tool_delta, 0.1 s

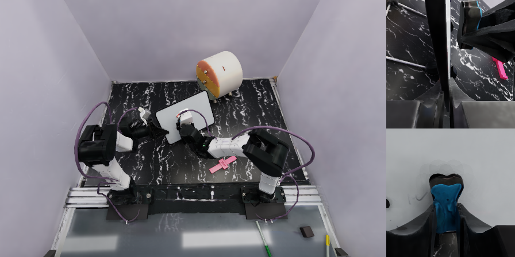R -55 732 446, -37 30 88, 91 -8 41, 19. L -146 756 430, 91 9 40, 38 -54 -75, 4. Camera 851, 0 86 51, 100 0 0

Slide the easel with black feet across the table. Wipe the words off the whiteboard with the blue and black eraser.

R522544442498499501489 L496502498499499500496
